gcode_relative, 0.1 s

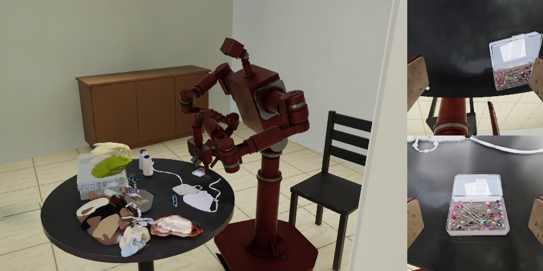R 374 -24 42, 72 44 -54, 52 -85 0, 74. L 426 61 65, -17 -18 -97, 33 -94 12, 74. Base. Camera 950 1660 850, -30 -89 -34, -95 32 0

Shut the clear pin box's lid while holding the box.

T1 G91 G1 X0.0 Y0.0 Z0.0 A0.0 B0.0 C0.0 S73.6
T2 G91 G1 X0.7 Y-9.8 Z-4.7 A2.3 B-1.0 C1.9 S74.0
